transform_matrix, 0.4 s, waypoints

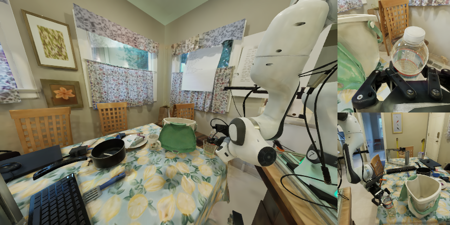R 398 -136 138, 43 -82 -38, -90 -43 -9, 62. Camera 449 524 477, 39 -88 -26, -91 -41 4
matrix: 0.091 -0.898 0.430 0.398 -0.381 -0.431 -0.818 -0.136 0.920 -0.090 -0.381 0.138; gripper: 0.062

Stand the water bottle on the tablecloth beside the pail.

matrix: 0.091 -0.898 0.431 0.397 -0.381 -0.431 -0.818 -0.135 0.920 -0.090 -0.381 0.140; gripper: 0.088
